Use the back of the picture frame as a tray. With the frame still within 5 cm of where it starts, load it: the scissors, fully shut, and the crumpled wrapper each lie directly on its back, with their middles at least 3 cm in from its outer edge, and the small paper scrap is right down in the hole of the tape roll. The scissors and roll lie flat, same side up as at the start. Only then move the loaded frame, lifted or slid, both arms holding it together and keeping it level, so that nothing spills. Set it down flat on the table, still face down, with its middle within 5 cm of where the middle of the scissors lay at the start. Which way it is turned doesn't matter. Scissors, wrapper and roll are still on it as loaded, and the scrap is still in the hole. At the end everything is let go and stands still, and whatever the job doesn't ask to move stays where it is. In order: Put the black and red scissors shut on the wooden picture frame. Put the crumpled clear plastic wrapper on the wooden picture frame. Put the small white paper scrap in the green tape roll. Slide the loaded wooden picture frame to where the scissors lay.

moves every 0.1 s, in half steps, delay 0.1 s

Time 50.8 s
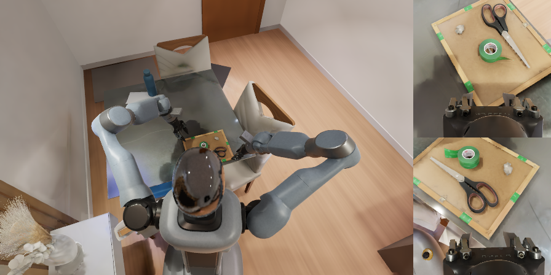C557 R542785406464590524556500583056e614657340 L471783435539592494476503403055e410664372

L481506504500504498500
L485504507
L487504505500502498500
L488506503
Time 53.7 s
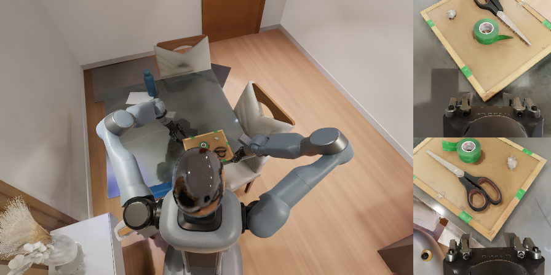C557 R541793407464590523556501583056e612660345 L465794437542590490468504405055e410674376

R500510504 L502510502
R500510504 L502510502
R501508506 L502510502
R502508504 L502508502
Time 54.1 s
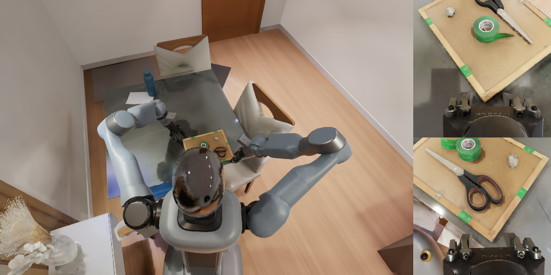C557 R540795407464590523556501583056e612662347 L466796437542590490468504405055e410675376

R501508506 L502508500
R500504504500500500471 L502504500502500500472
R502502504500500500471 L502502500500500500472
R502500504500500500480 L500500500500500500480
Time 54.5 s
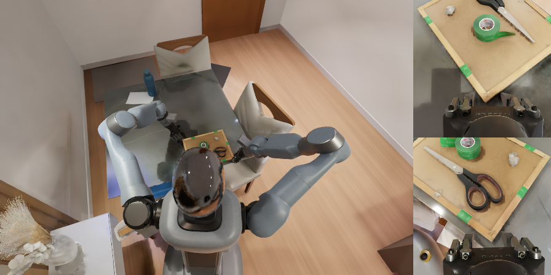C557 R541796407465591523556501583034e611662347 L465797438541591491468505405035e410675377

R496498502500500500494 L506498499500500498492
R496498502 L508498497500500498495
R496498502e506508497 L508498497500500498495
R496498502e508508497 L508498497498500498495
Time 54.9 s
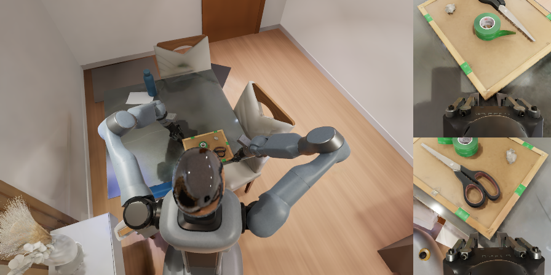C557 R541796407466591523556500583032e611662347 L465797438541591491468505405032e410675377

R494496503502500502506 L508498497498500498505
R492496503 L510496497
R490494503 L513494495
R487490505 L515490495
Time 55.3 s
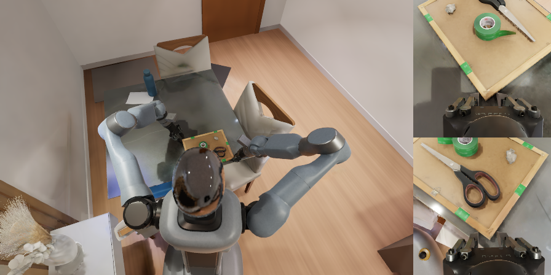C557 R541796407466591523557500582032e612663347 L465797438541591491469505405032e410675376

R487486505 L515486495
R485482505 L515484495
R485482507 L514486497
R485484507 L512490497
